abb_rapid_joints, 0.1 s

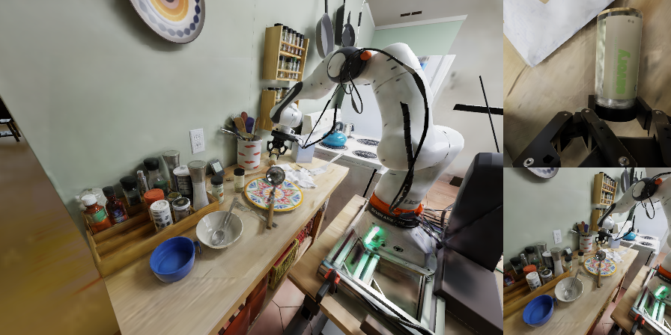R joints -20 36 1 -101 19 136 19, 633 -188 27, 7 21 -98, 80 57 18, 50. Camera 7 633 457, 63 -63 -45, -69 -73 5
MoveAbsJ [-20.2,36.4,0.5,-100.6,19.3,136.2,19.1], vmax, fine, tool0;
g_MoveTo 50.0;

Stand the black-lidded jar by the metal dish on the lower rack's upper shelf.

MoveAbsJ [-20.3,34.5,0.5,-102.6,19.4,136.3,18.8], vmax, fine, tool0;
g_MoveTo 10.1;
